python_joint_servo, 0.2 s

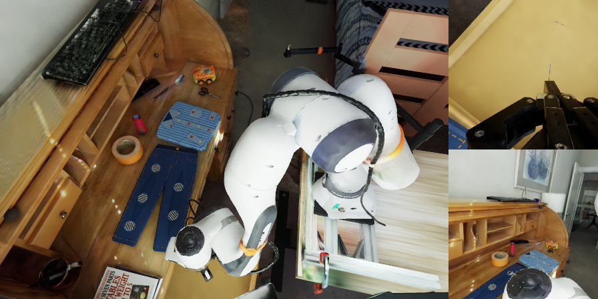R joints 29 33 7 -126 -13 160 3, 419 335 136, -1 1 -100, -69 72 1, 0. Camera 315 458 1109, 11 -52 -85, -98 -20 0
arm.servo_j([0.513, 0.583, 0.124, -2.205, -0.221, 2.793, 0.045])
arm.gripper.move(0.000)

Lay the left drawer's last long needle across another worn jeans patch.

arm.servo_j([0.382, 0.466, 0.192, -2.188, -0.197, 2.653, -0.173])
